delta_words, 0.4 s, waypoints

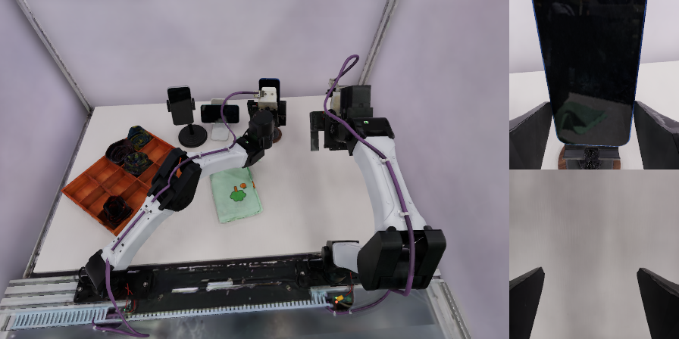R 209 605 519, -4 72 70, 100 0 6, 86. L 51 678 745, 12 -4 99, 99 -8 -13, 72. Camera 835, 0 82 58, 100 0 0

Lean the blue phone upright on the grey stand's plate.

R right 0 tipaway 0 open 1 L right 7 down 30 away 16 ccw 1 tipleft 1 close 41
